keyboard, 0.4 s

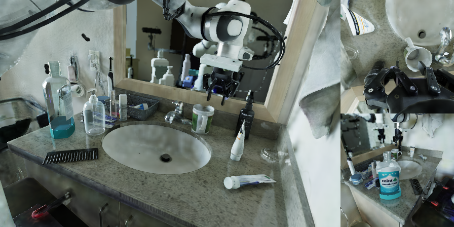R 203 242 743, -5 100 3, -84 -6 54, 56. Camera 397, 3 39 92, 100 -9 0

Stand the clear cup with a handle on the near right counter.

> d2 f30 w5 x1
